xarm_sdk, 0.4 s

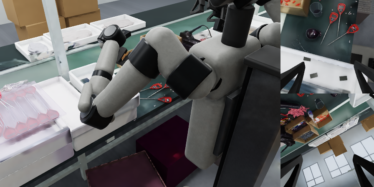R 277 -254 434, 77 3 -63, 30 86 41, 89. L 462 11 238, 12 -55 -83, -98 -21 0, 89. Camera -298 552 726, 63 -53 -57, -65 -76 0
right.set_servo_cartesian([276.8, -253.5, 433.7, 147.0, 41.0, 137.4])
right.set_gripper_position(843)
left.set_servo_cartesian([461.8, 10.5, 237.6, 179.9, -34.4, -77.6])
left.set_gripper_position(840)

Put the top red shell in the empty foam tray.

right.set_gripper_position(840)
left.set_servo_cartesian([472.9, -48.4, 205.9, 185.7, -32.3, -88.3])
left.set_gripper_position(145)
